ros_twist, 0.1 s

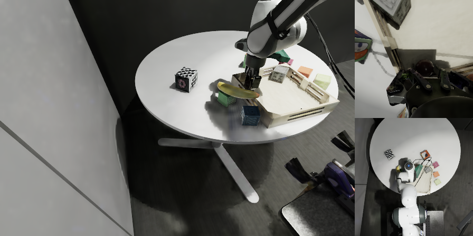R 629 7 24, -1 -1 -100, -89 45 0, 66. Camera 148 540 530, 65 -25 -72, -42 -90 -7

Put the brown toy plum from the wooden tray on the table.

twist: {linear: {x: 0.000, y: 0.000, z: 0.000}, angular: {x: 0.00, y: 0.00, z: 0.00}}
gripper: {position: 0.061}
